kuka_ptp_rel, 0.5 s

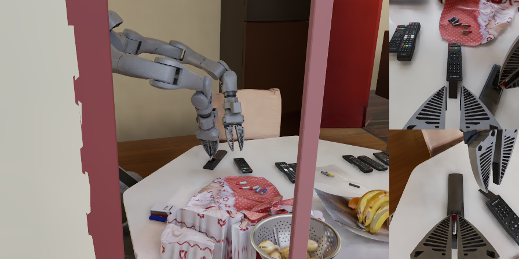R joints 39 -34 -109 -109 84 -48 -2, 442 52 52, 11 39 -92, 96 -27 0, 9. L joints -18 58 84 -96 -40 37 -42, 553 115 59, 15 -50 -85, -96 -29 0, 32. Camera 549 -1768 834, -10 93 -34, 99 10 0

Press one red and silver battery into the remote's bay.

R: PTP_REL {A1 -0.55, A2 -0.20, A3 -0.52, A4 0.28, A5 -0.96, A6 0.56, A7 0.31}
R: GRIP(7.9)
L: GRIP(33.6)
